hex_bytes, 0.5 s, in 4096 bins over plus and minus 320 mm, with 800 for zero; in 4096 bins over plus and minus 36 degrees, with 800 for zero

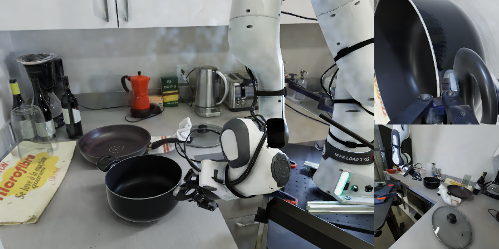R -2 534 673, -58 61 54, 48 79 -38, 31. Camera 631, 0 42 91, 100 0 0

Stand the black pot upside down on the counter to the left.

7E97386E97FB803801FFD
